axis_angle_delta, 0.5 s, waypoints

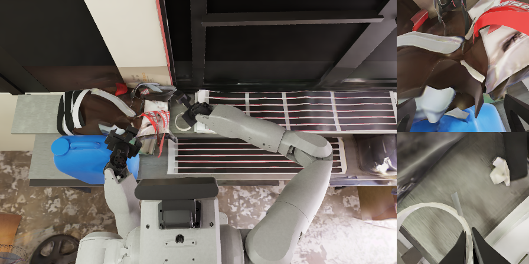R 575 -7 347, 32 31 -90, 70 -72 0, 6. L 443 251 461, 78 1 -62, -33 -84 -43, 89. Camera 62 -40 1580, 33 -1 -94, -2 -100 0

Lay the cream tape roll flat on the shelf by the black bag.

right position: 0.2 0.0 -3.3; rotation: -0.43 0.90 -0.11 0.8; gripper: 0.0
